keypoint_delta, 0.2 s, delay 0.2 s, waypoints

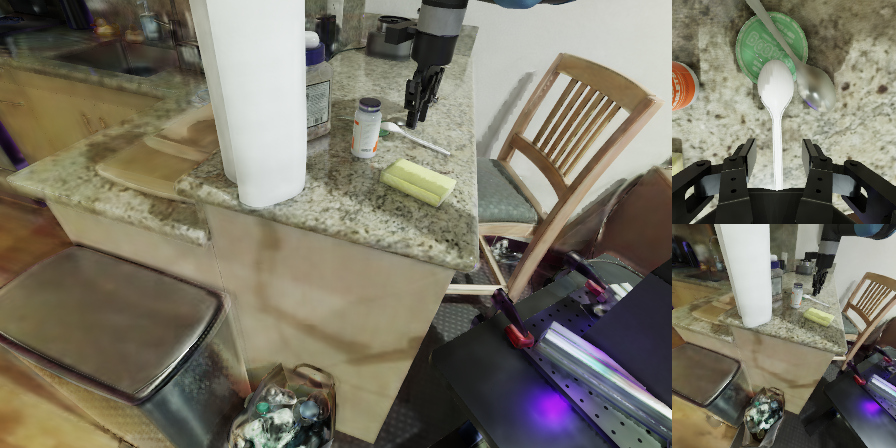R 186 265 652, 0 100 0, 56 0 83, 41. Camera 323, 4 66 75, 100 -6 0

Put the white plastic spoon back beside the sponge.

R498510498498500495502500503
